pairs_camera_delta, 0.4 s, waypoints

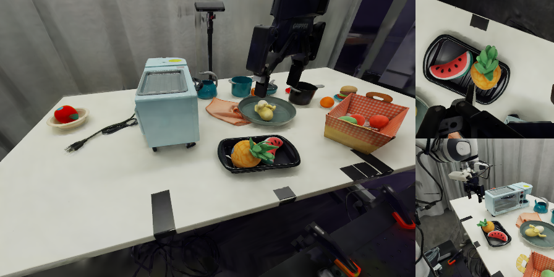R 129 -88 315, 1 79 61, -83 35 -44, 88. Camera 407, -2 -78 -62

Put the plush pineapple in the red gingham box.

position x=+7 y=+86 z=+117 rotation rx=+0.8 ry=+0.7 rz=-0.4
